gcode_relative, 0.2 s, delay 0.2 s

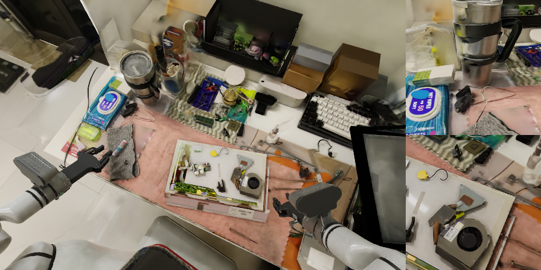R 345 -152 80, 31 35 -88, 76 -65 0, 35. L 185 398 80, 87 -2 -49, -2 -100 0, 27. Camera 159 16 752, 33 20 -92, 52 -86 0

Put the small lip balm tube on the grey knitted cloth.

M2
